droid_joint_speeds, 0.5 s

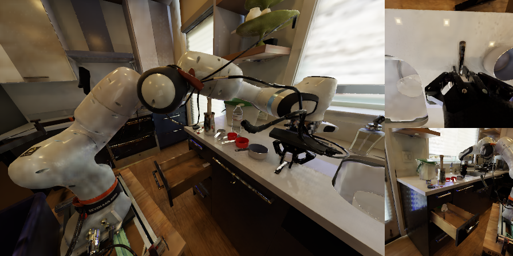R joints -34 51 -10 -61 10 111 -31, 590 -495 16, 0 1 -100, 25 97 1, 28. Camera 54 -466 379, 64 65 -41, 69 -72 -7

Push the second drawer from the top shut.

[0.01, -0.01, 0.00, -0.01, -0.01, 0.01, 0.01, 0.68]
